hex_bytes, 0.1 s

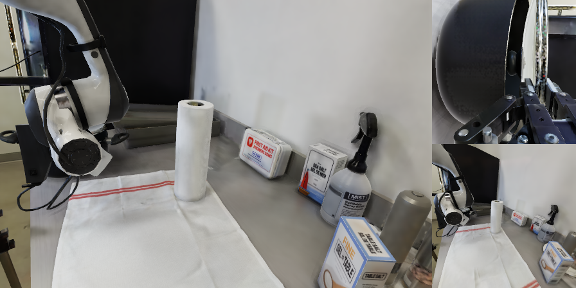R -403 310 688, -52 28 81, -15 -96 23, 16. Camera 448, 4 39 92, 100 -9 0

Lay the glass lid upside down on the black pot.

800800800800800800B22
